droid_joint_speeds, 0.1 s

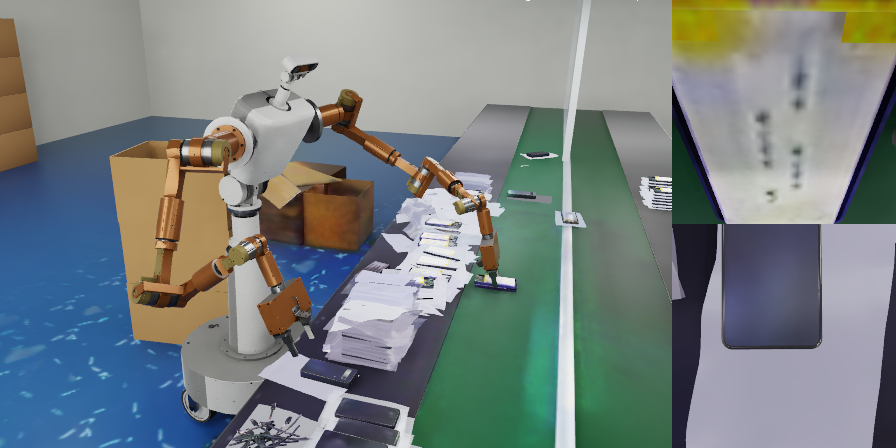R joints 122 -65 -56 -113 33 102 -5, 612 -537 89, 42 4 -91, 9 -100 0, 84. L joints -5 79 -23 -42 -53 72 121, 903 234 22, 25 5 -97, -20 98 -1, 78. Base. Camera 1343 -1642 896, -47 82 -34, 87 50 0

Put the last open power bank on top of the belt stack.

[0.00, 0.00, 0.00, 0.00, 0.00, 0.00, 0.00, 0.00, -0.02, -0.01, 0.00, -0.03, 0.00, 0.06, 0.00, 0.07, 0.000, 0.000, 0.00]
